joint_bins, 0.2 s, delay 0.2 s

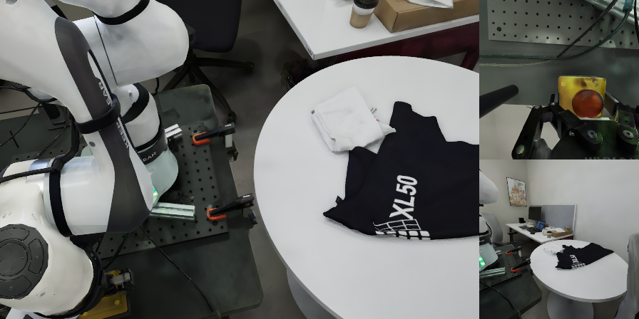R joints -81 -8 -31 -168 -17 149 -8, 266 -97 198, -20 -1 -98, -6 100 1, 75. Camera 528 87 920, -55 13 -82, 23 97 0

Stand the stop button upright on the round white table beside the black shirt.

129 128 129 128 129 128 129 101
